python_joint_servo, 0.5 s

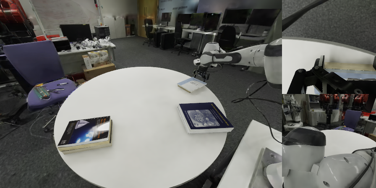R joints -66 88 62 -46 -68 114 -107, 606 -527 12, 7 -5 -100, -99 12 -8, 87. Camera 228 464 562, 63 -50 -60, -64 -77 -3
arm.servo_j([-1.145, 1.542, 1.075, -0.803, -1.192, 1.992, -1.867])
arm.gripper.move(0.087)

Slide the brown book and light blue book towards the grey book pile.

arm.servo_j([-1.186, 1.449, 1.023, -1.025, -1.128, 2.005, -1.767])
arm.gripper.move(0.088)
